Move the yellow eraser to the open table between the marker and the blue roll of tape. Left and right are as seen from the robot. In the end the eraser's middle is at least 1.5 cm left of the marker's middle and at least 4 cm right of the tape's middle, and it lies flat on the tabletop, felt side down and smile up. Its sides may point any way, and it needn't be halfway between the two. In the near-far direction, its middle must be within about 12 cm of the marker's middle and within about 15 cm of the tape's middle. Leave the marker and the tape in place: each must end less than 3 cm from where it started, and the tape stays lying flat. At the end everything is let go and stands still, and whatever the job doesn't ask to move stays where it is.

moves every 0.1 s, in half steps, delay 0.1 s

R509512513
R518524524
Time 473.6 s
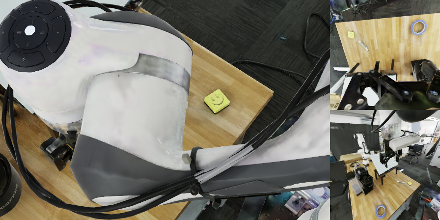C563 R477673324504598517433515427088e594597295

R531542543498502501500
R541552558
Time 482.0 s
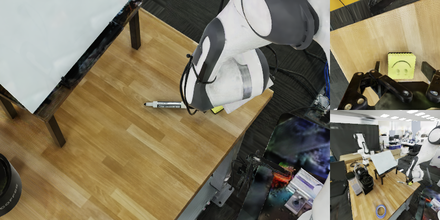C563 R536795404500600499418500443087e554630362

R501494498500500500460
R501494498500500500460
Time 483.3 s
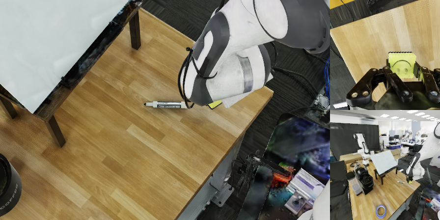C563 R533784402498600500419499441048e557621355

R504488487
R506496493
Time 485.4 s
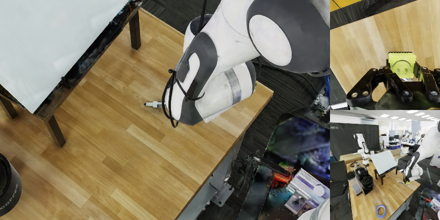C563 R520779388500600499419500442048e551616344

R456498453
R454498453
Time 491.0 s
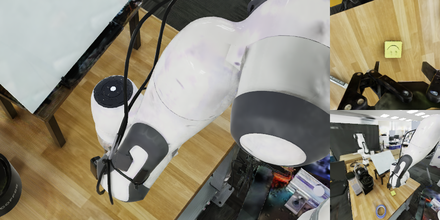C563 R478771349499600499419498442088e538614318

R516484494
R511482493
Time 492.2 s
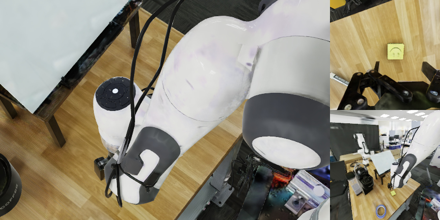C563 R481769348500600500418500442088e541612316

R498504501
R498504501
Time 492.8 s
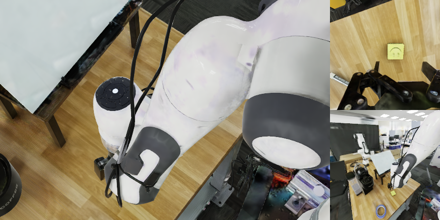C563 R481769348500600500418500442088e541612316

R498504501
R498504501
R498504501
R498504501
R498504501
R498504501
done
